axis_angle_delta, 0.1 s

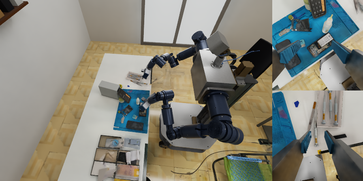R 470 -279 96, 34 -8 -94, -21 -98 1, 31. L 444 79 135, 38 -26 -89, -56 -83 1, 70. Camera 420 710 1197, 7 -59 -80, -99 -12 -1

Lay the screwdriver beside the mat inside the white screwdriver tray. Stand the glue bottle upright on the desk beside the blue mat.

right position: 0.1 0.1 -1.5; rotation: 0.05 0.41 -0.91 0.4; gripper: 3.0
left position: 0.8 -4.8 0.2; rotation: -0.19 -0.34 -0.92 5.0; gripper: 7.0
